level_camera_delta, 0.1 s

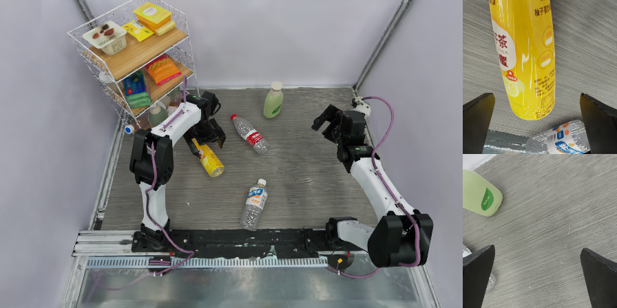R 341 752 546, 12 45 89, 89 35 -30, 88. L -101 861 515, -2 100 7, 87 -2 49, 88. Camera 959, -1 87 50, 100 1 0

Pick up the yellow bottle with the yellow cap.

R500500500 L506536486485496490500
